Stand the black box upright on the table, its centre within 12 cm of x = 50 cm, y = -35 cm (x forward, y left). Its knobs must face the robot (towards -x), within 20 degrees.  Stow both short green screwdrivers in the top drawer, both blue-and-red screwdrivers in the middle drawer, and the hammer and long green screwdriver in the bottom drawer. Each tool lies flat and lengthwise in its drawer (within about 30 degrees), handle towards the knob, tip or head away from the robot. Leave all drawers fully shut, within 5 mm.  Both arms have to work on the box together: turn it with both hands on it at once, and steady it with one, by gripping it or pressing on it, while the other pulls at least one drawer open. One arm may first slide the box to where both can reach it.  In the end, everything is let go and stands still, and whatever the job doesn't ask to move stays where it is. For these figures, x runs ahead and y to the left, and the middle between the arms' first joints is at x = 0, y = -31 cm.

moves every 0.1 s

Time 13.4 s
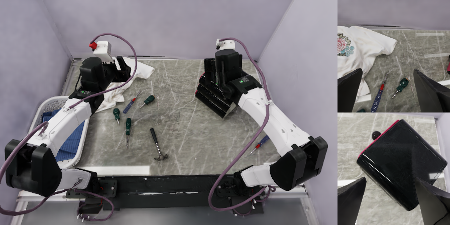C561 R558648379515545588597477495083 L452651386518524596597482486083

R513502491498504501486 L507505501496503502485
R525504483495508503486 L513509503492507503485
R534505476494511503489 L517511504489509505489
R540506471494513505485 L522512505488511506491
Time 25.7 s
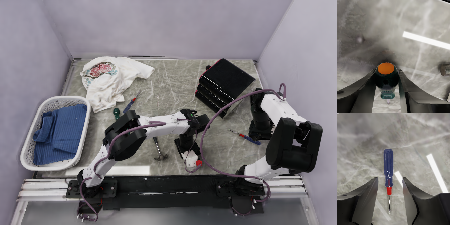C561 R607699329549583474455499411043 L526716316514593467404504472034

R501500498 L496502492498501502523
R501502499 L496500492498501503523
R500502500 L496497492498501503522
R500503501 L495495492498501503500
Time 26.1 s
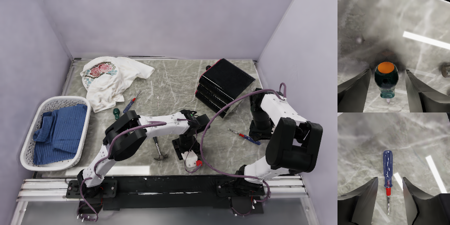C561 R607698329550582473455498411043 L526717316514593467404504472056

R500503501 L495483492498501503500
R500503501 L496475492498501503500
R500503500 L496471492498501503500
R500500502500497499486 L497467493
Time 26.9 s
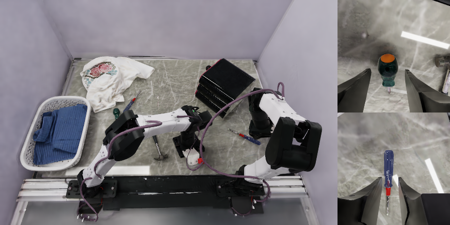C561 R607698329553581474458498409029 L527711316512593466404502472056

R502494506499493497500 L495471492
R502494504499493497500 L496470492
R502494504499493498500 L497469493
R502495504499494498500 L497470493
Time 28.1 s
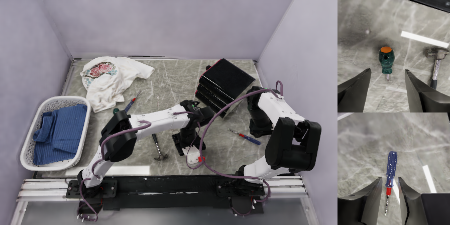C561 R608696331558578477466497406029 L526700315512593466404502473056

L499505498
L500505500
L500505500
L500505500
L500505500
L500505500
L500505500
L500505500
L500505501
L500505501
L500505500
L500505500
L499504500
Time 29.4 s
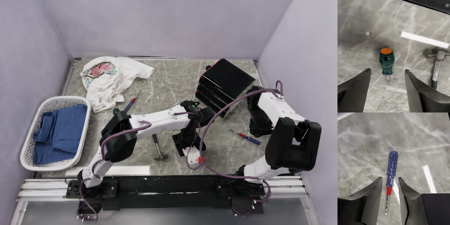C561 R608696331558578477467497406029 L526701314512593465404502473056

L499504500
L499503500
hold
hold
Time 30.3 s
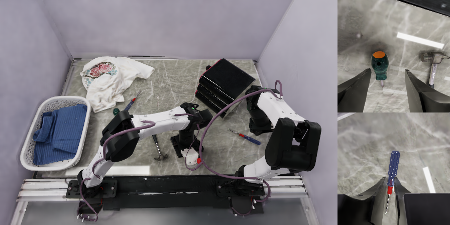C561 R608695333560577480471498404015 L522705314508593463404497471056

R506493518498483492490 L467478533506484498500
R507493519498483491490 L468470536508483496500
R507493519498483491494 L468472533509484497500
R507494520499482490496 L465477532509484499500
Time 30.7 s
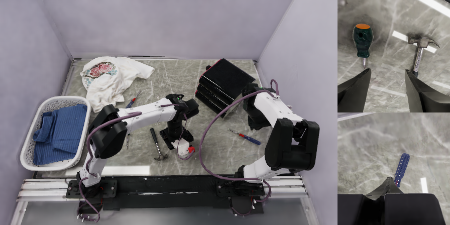C561 R608694337568573489486498401000 L511701322514593466410498457056

R508494521499482490500 L461482532509484500500
R508495519499482490500 L461485530509484501500
R508497518499482489500 L460484531509484501500
R507499517499482489500 L460484531510484501500
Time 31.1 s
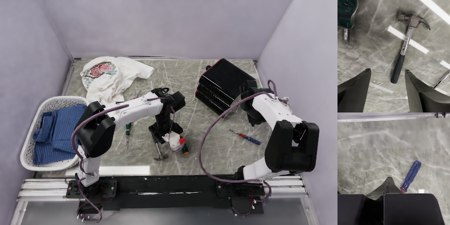C561 R609691343574567502503500400000 L500700329516594471417497444056

R507501516499482489500 L461485529509485501500
R507501518499482489500 L458487528509484502500
R507500519500482489500 L457488529509484502500
R506500520501482489500 L458489527509484502500
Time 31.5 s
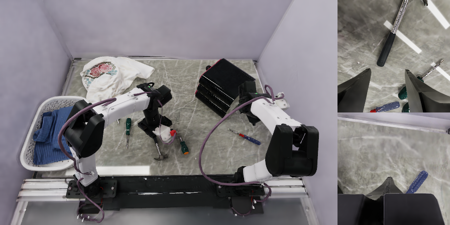C561 R610691348578561515520498402000 L487700335518595476426497432056

R506499521502482489500 L456490527509484502500
R506498522503481489500 L456491527509484503500
R505498523503482490500 L457491525509485503500
R505497524504482490500 L456494525509484504500
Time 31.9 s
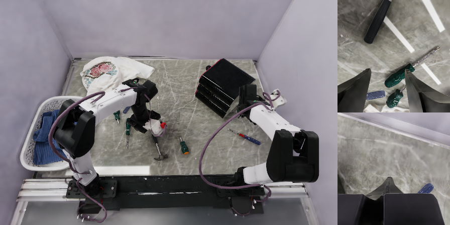C561 R611691352579554529536497407000 L475700341519596482438497422056

R504497526505482490500 L455496524508484504500
R504498525506482491500 L456496523508485504500
R503497528507479491500 L457503523508484505500
R501496533509476492500 L459509522508484505500
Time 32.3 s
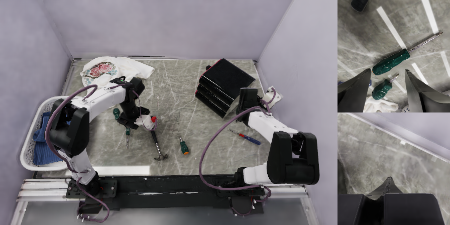C561 R612692357578546543551494414000 L462703346518597486450497413056

R501496529509480494500 L470506518508488504500
R502494531510479493500 L481500516507469504500
R501494533511477493500 L491493514507449504500
R500497535512473492500 L495491511506431504500
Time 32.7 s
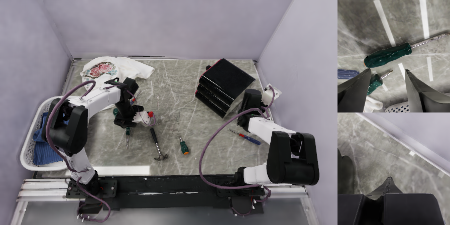C561 R613691364571538559565496424000 L457707348518598492477496403056

R499499537512471492500 L494491509505420504500
R496499538513469491500 L495489509505415504500
R494495539515469491500 L495488510506414504500
R493492531514475493500 L496488511507433503500
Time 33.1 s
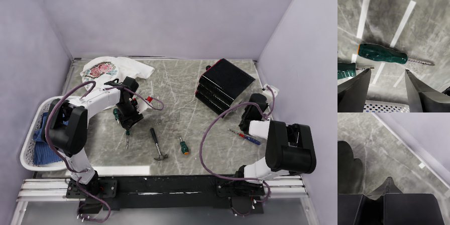C561 R613694371558530575580497440000 L456707347514599502547495412056

R492490528514476494500 L495489511507439503500
R491488524514478495500 L495488511507445502500
R491492522512479495500 L494488511507447502500
R491496517510482496500 L494488511507455502500
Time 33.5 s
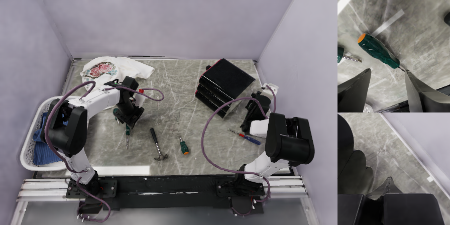C561 R613692377547522586588499452000 L456707346510599507582496444056

R490497514509483496500 L493488512507457503500
R490496513510484496500 L493488512508458503500
R491496512510485496500 L493488512508456504500
R490498511509485497500 L492488513508455504500
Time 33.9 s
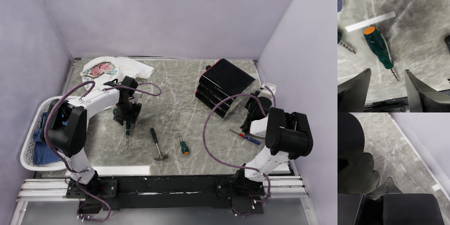C561 R612693381538517591592499462000 L456707345504600509597498476056

R491496508508487497500 L492488513508464504500
R493494505507490497500 L491488512508475503500
R494493503506492497500 L491488512507485503500
R495495501505494498500 L491488511507490503500
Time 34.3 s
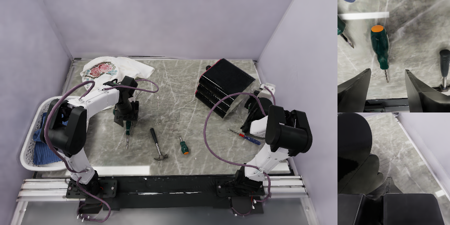C561 R611693382533514593594500467000 L456707345501600510600499497056

R496497500504495498500 L491488511507493503500
R497498500504495499500 L491488511507495503500
R498498500503496499500 L492489510507496503500
R498498500503497499500 L494491508505498502500
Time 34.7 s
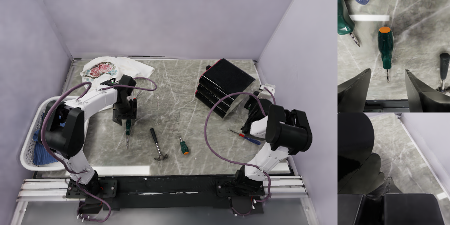C561 R610693382530512595595500470000 L454705347499599514600501503056

R498496501503498499500 L497495506503499501500
R499496501 L499499504
R500498500 L501500503
L502500502
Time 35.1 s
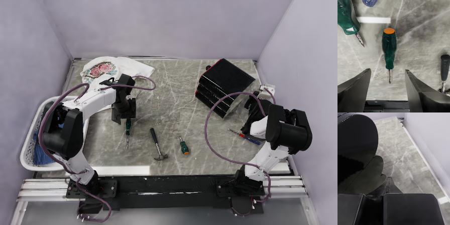C561 R609692382528509596596500472000 L453704348497599515600502504056

L502500502
L502500502
L502500502
L502500502
L502501501
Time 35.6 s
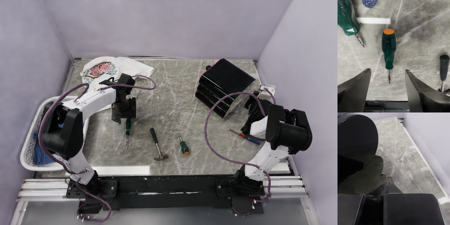C561 R609692382528509596596500472000 L454704348498599516600502504056

L502501500
L501502500
L501502500
hold
L501502499
L501502499
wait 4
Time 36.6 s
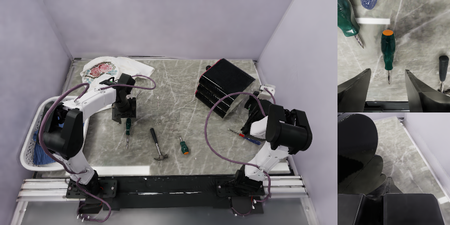C561 R609692382528510596596500472000 L454704348498599516600501504056

hold
hold
hold
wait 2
L499515498
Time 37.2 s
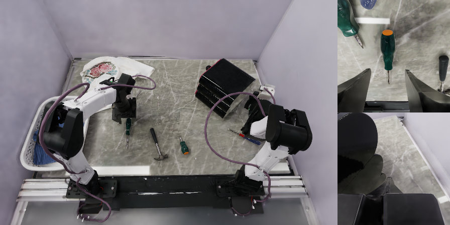C561 R609692382528510595596500472000 L454704348498599516600501504056

L499530497
L499535496
L498535494
L499528497
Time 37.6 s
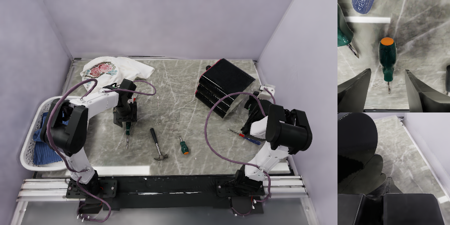C561 R609692382528510595596500472000 L454713348498599515600502504056

L500519500
L499515498
L499511497
L498509495
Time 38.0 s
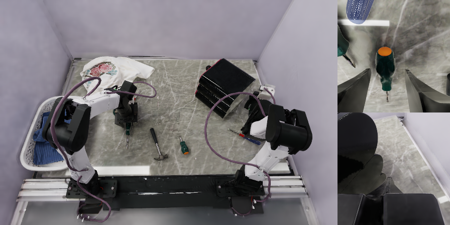C561 R609692382528510595596500472000 L454716349499599517600501504056

L497507494
L497507493
L497507492
L497507491
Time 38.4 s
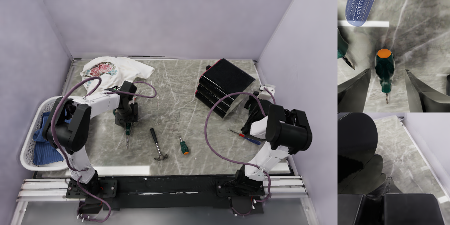C561 R609692382528510595596500472000 L454716349499598517600501504056

L497507492
L497504495
L499501499500501501460
L500499500500501501460
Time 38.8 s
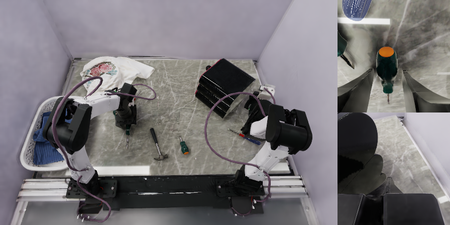C561 R609692382528510595596500472000 L454718347498599515600501504036

L500498501500501501460
L499497501500500501475
L499495501500500501475
L499494501500500501475
L499485501
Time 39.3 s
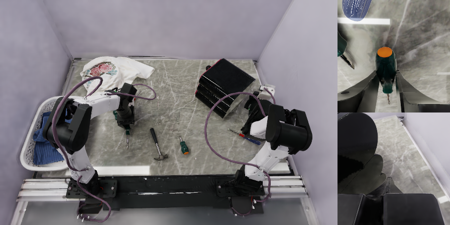C561 R609692382528510595596500472000 L454718347498599515600501504026

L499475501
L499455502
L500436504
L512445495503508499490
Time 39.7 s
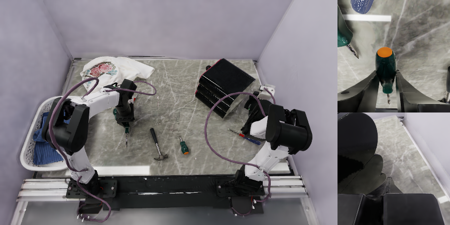C561 R609692382528510595596500472000 L454710348498599514600502504026

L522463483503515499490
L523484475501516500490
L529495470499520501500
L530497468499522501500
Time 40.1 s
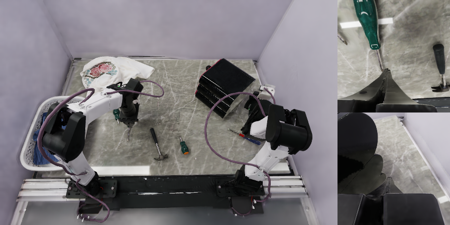C561 R609692382528510595596500472000 L461706343500599515599502488000

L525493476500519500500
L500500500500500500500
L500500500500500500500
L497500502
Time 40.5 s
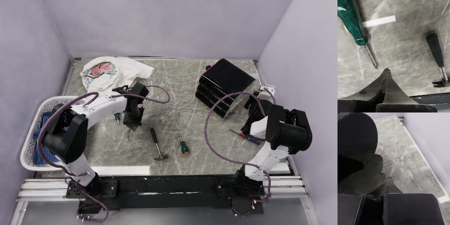C561 R609692382528510595596500472000 L464706340500599514598502481000

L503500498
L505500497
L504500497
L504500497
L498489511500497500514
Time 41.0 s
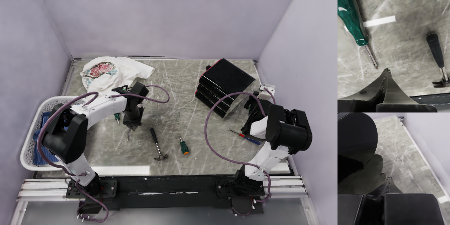C561 R609692382528510595596500472000 L464706340501599514598502480000

L492478524501492500514
L486477537501489500527
L482479541502488499516
L481487534500490500511
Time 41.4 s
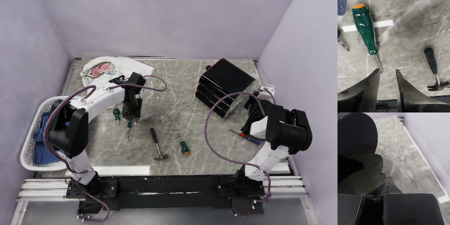C561 R609692382528510595596500472000 L463702349501599517599501487027

L484493523499492501500
L488497518499494501525
L491499516500495500525
L492499514500495500519
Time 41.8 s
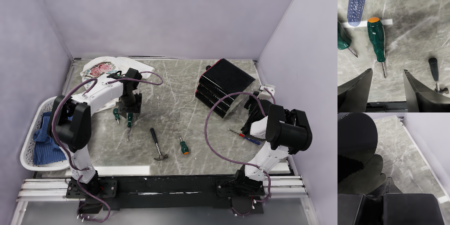C561 R609692382528510595596500472000 L459703354499599515600502494051

L492499514501495500500
L493498515502495500500
L494498515502496500500
L495498517503496499500
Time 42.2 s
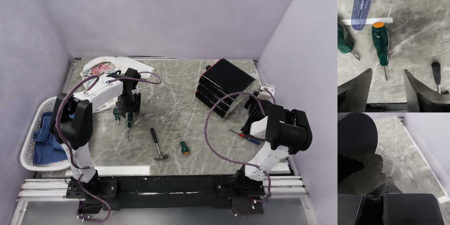C561 R609692382528510595596500472000 L458705356498599513600503496052

L495498517503496499500
L495496515503496499500
L497494514503497499500
L498493512504497499500
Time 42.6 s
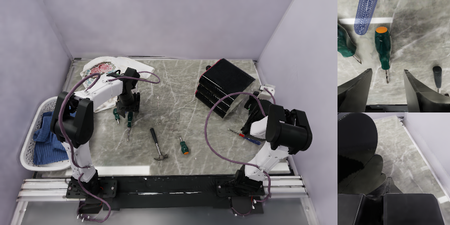C561 R609692382528510595596500472000 L457706357498599513600503497052

L499492512504497499500
L498493510503497499500
L498493510503497499500
L498493509503498499500
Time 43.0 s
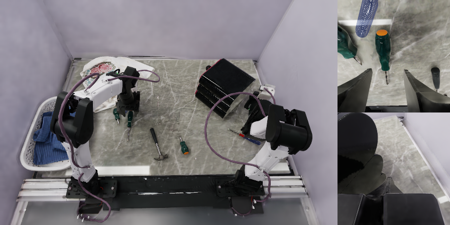C561 R609692382528510595596500472000 L457705359498599515600502498052

L498495506
L499498502
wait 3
L499501499
L497503498
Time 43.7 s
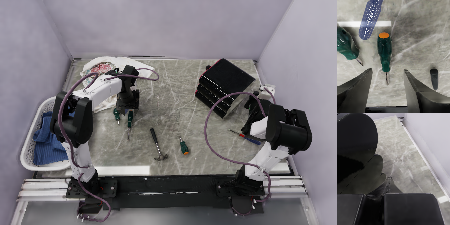C561 R609692382528510595596500472000 L456704360499599516600502499052

L496506497
L495507495
L495509493
L496510493
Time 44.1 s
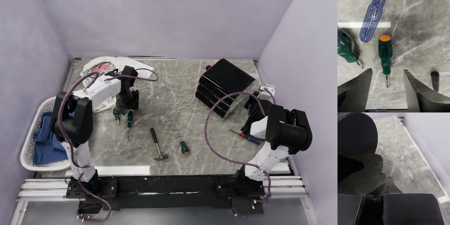C561 R609692382528510595596500472000 L456705360499599517600501500052

L497511494
L497512494
L497514494
L497515493
